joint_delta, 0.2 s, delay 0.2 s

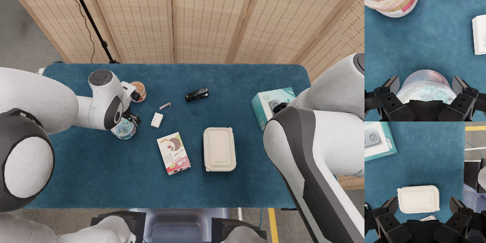R joints 0 -41 0 -153 -1 112 44, 332 -257 315, 0 0 -100, -100 0 0, 85. L joints 13 16 -11 -144 8 159 -24, 464 260 41, 0 0 -100, -43 -90 0, 85. Camera 146 3 855, 37 2 -93, 7 -100 1

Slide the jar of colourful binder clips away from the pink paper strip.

L570459508436484523593500
